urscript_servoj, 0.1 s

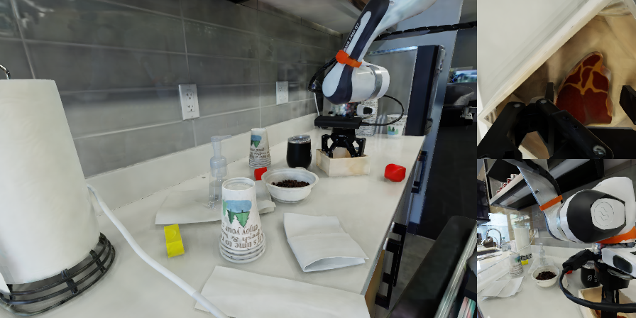R joints -20 10 -4 -141 1 150 57, 441 -197 23, 0 0 -100, 99 14 0, 70. Camera 44 558 302, 76 -58 -30, -62 -79 -6
servoj([-0.3542, 0.1674, -0.0611, -2.4571, 0.0179, 2.6232, 0.9962])
rq_move(51)

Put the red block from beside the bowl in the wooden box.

servoj([-0.3535, 0.0842, -0.0667, -2.4406, 0.0172, 2.5256, 0.9888])
rq_move(53)
